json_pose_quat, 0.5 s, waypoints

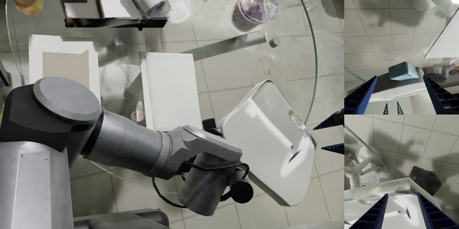R 215 -531 63, -2 17 -98, -93 -35 -4, 59. L 202 -192 40, 21 -48 -85, 97 20 13, 92. Camera 147 195 720, 19 -37 -91, -8 -93 36
{"right": {"position": [0.215, -0.531, 0.063], "rotation": [0.066, -0.821, 0.564, 0.058], "gripper": 0.059}, "left": {"position": [0.202, -0.192, 0.040], "rotation": [0.242, 0.622, 0.735, -0.120], "gripper": 0.092}}

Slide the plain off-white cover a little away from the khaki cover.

{"right": {"position": [0.234, -0.475, 0.074], "rotation": [0.060, -0.804, 0.589, 0.053], "gripper": 0.046}, "left": {"position": [0.237, -0.160, 0.060], "rotation": [0.172, 0.731, 0.660, -0.031], "gripper": 0.070}}
